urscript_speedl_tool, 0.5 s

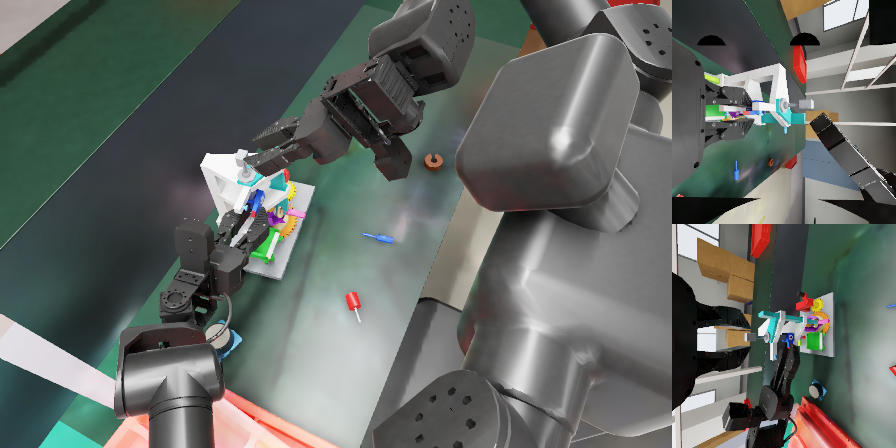R -122 567 479, -74 63 23, -28 2 -96, 35. L -149 708 454, 25 35 90, 96 3 -27, 23. Camera 886, 0 85 52, 100 0 0

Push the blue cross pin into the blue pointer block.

speedl(in_tool([0.000, 0.000, 0.000, 0.00, 0.00, 0.00]), a=5) # right
rq_move(170) # right
speedl(in_tool([-0.002, 0.000, -0.034, 0.00, 0.00, 0.00]), a=5) # left
rq_move(199) # left
